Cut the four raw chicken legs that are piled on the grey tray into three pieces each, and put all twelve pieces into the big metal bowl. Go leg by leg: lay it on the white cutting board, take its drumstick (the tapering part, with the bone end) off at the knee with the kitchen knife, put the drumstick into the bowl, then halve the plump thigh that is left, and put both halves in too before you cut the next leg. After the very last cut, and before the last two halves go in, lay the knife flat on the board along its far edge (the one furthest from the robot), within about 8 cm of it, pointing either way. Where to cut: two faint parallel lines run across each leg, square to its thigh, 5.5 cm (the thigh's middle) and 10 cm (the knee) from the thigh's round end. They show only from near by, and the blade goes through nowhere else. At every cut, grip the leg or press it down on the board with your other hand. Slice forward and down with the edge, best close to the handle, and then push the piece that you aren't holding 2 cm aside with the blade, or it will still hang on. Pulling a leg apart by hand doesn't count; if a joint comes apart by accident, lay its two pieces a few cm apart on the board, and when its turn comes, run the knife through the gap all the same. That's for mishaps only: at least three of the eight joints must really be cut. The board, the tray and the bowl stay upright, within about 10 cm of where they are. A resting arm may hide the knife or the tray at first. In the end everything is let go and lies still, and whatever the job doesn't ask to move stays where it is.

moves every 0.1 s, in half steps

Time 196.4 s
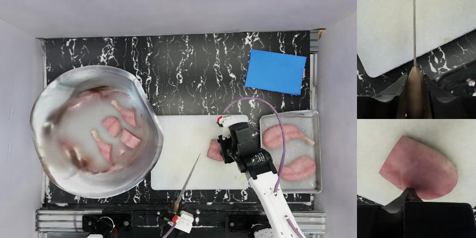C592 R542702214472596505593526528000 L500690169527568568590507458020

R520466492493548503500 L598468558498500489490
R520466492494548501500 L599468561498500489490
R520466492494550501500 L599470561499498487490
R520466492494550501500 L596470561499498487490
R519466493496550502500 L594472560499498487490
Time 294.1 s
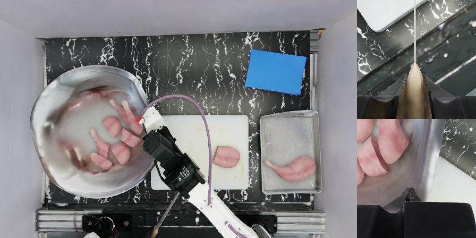C592 R480684235454576546582517554000 L479690145541564565583502445020

R570478481484522506500
R572480483481522507500
R575488478479522506500
R586496468475524505500
R573492474481520504500
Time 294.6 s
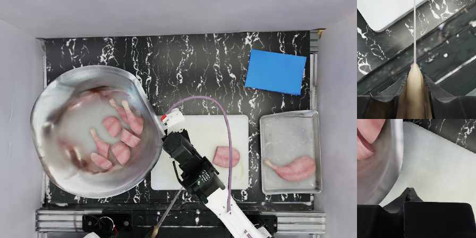C592 R495684231460581542588523541000 L479690145541564565583502445020

R571492475481522507500
R571494473481522507500
R584506467475524505500
R570502474481520504500
R569502476479520506500 L508498506
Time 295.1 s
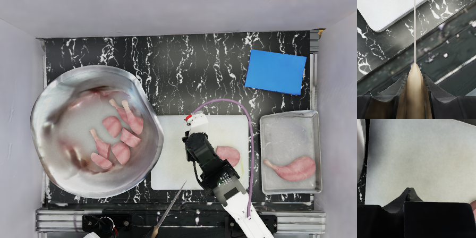C592 R509685226464586537592527527000 L479690145541564565583502445020

R570506470478520505500 L517496514501498498490
R582512463475524505500 L527496518501496498490
R569506471481520504500 L525496517
R570506470481520504500 L542492523501496498490
R569506469478520505500 L558486531501496496490
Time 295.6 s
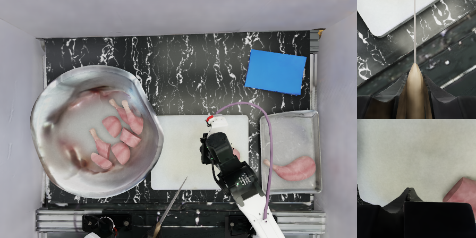C592 R522687221468589531595530513000 L482691149538564567585504448020

R580514462473522504500 L575482542502494494490
R569512469478520505500 L567482530500496493490
R568512466476520503500 L572480529501498491490
R569512462476520503500 L580480531501498491490
R581514458473522504500 L588480544501494491490
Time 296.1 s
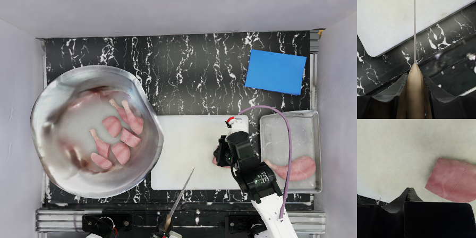C592 R536690217471593523595531497000 L493690157534562571588506453020

R568510463478518505500 L575482535499496490490
R563514463478518505500 L578480535499498490490
R559520462476516503500 L581478537499498490490
R569528457473518504500 L593476547499494490490
R556522465479514503500 L577480536499496490490
